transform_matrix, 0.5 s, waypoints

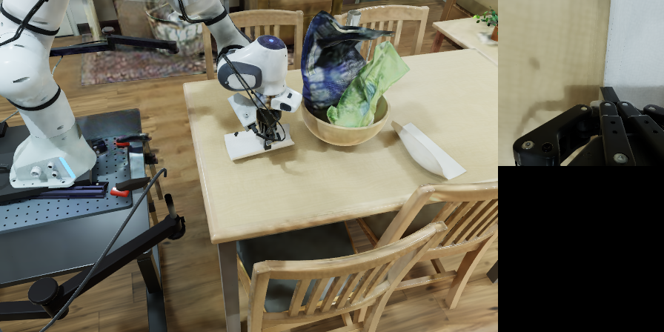R 570 -51 48, 1 2 -100, -9 100 2, 1. Camera 281 -882 835, 19 68 -71, 96 -27 0
matrix: -0.996 -0.088 0.009 0.570 -0.087 0.996 0.019 -0.051 -0.011 0.018 -1.000 0.048; gripper: 0.001

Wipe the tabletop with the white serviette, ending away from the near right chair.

matrix: -0.997 -0.072 0.005 0.592 -0.072 0.997 0.004 -0.026 -0.005 0.004 -1.000 0.038; gripper: 0.000
